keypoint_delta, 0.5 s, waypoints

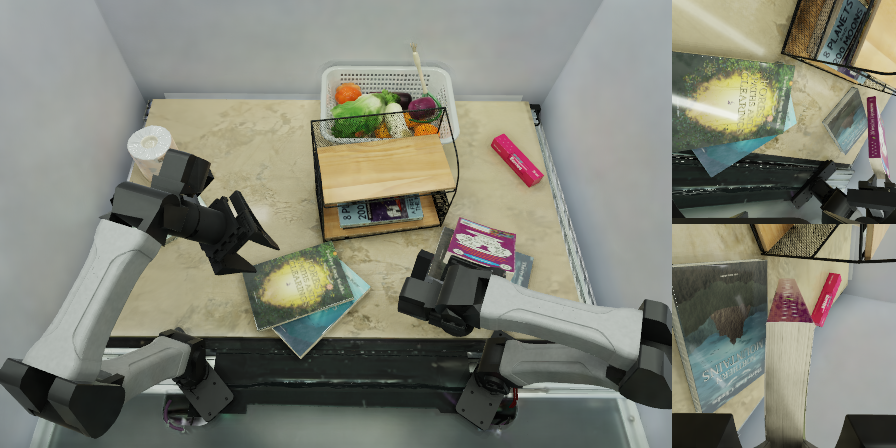R 313 759 305, 44 57 69, 19 -82 55, 21. L -126 688 314, 55 81 19, 70 -57 43, 60. Camera 939, 0 87 49, 100 -1 0

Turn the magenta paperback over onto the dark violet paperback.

R389466463349484535345521515 L501498501498503497505498501
